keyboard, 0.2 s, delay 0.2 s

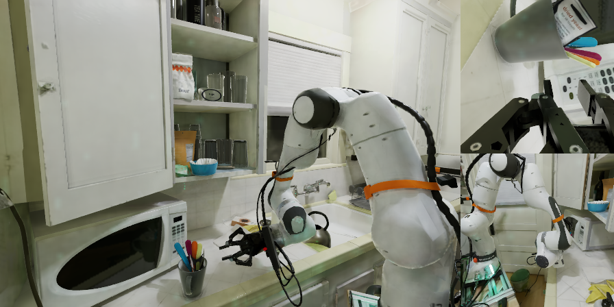R -24 439 770, -96 25 -12, -27 -92 29, 34. Camera 541, 0 10 100, 100 0 0

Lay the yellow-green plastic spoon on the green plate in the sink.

> a2 r6 s1 i9 q1 x8
